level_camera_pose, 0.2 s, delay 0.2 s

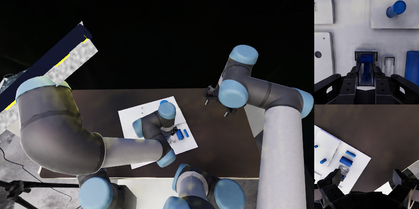R 251 625 414, -3 100 -1, 76 1 -66, 85. L 37 890 395, 0 100 1, 95 0 31, 18. Camera 934, -1 82 57, 100 1 0
R563656353497600499576501434085 L509723349500600501595500531018

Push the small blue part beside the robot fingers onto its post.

L509719349500600501595500531014
